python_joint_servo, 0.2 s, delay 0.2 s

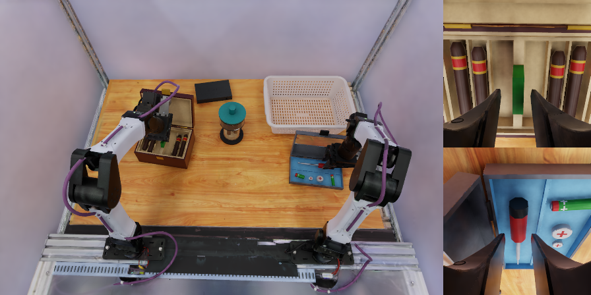R joints -18 106 70 -53 0 79, 319 -372 38, 1 0 -100, -99 12 -1, 30. L joints -9 97 69 -31 -1 0, 390 247 97, 50 -7 -86, -14 -99 -1, 34. Camera -167 0 976, 50 3 -86, 2 -100 -2
right.servo_j([-0.311, 1.852, 1.224, -0.928, -0.004, 1.375])
right.gripper.move(0.030)
left.servo_j([-0.151, 1.700, 1.210, -0.542, -0.011, -0.002])
left.gripper.move(0.034)

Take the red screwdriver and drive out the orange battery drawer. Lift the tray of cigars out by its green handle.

right.servo_j([-0.312, 1.883, 1.201, -0.896, -0.005, 1.383])
right.gripper.move(0.029)
left.servo_j([-0.153, 1.733, 1.207, -0.522, -0.004, 0.002])
